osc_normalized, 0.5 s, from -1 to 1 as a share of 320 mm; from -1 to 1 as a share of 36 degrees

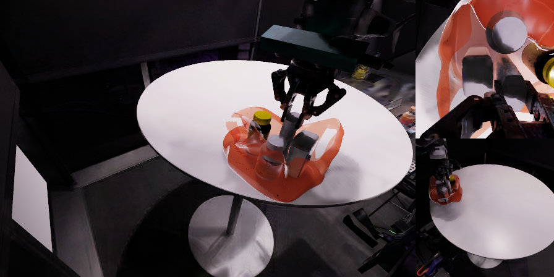R 482 167 121, 0 1 -100, 97 22 1, 30. Camera 282 521 350, 64 -44 -63, -54 -84 4

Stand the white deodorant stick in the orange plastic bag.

[-0.001, -0.002, 0.001, -0.002, -0.003, -0.002, 1.00]
